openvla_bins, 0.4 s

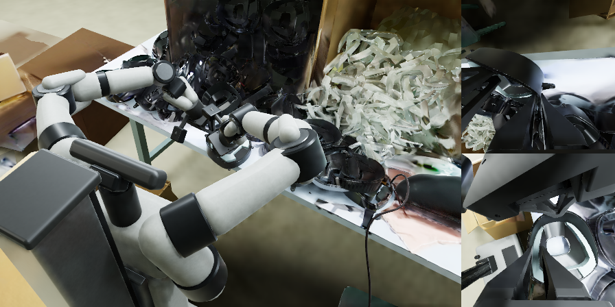R -39 -17 1153, -36 30 88, 76 -46 47, 16. L -61 -72 1206, 43 56 71, -67 -33 66, 10. Camera 843, 0 -71 -70

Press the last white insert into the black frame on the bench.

142 125 124 115 135 121 45 129 128 127 128 128 127 0
